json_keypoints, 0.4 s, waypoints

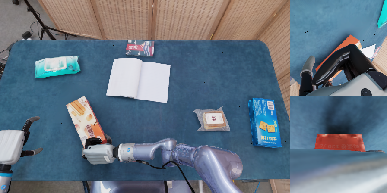R 329 178 69, 42 27 -87, -52 85 1, 81, tips -32 77 132, -45 145 146, -40 75 88, -58 70 83, -71 71 70. L 344 375 146, 46 -42 -78, 87 2 50, 105, tips 6 67 140, 16 161 144, 25 77 92, 37 78 76, 51 81 63. Camera 222 -16 833, 38 0 -93, 1 -100 1
{"right": {"points": [279.0, 146.5, 172.7, 355.7, 135.3, 68.0, 303.3, 221.6, 69.2], "thumb": [-32.2, 76.9, 132.0], "index": [-44.9, 145.1, 145.9], "middle": [-40.1, 74.9, 88.5], "ring": [-57.8, 70.2, 83.3], "little": [-71.1, 71.0, 70.1]}, "left": {"points": [289.2, 425.4, 239.9, 398.2, 375.6, 177.1, 289.9, 373.7, 114.9], "thumb": [6.0, 66.6, 140.3], "index": [15.9, 160.9, 144.0], "middle": [24.7, 77.0, 92.1], "ring": [37.3, 78.1, 76.4], "little": [51.0, 81.2, 62.5]}}

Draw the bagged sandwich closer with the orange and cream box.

{"right": {"points": [279.2, 146.8, 156.9, 344.7, 154.7, 52.7, 315.3, 202.8, 53.2], "thumb": [-32.5, 75.8, 132.8], "index": [-45.0, 143.7, 146.0]}, "left": {"points": [289.2, 425.4, 239.9, 398.3, 375.6, 177.1, 289.9, 373.7, 114.8]}}
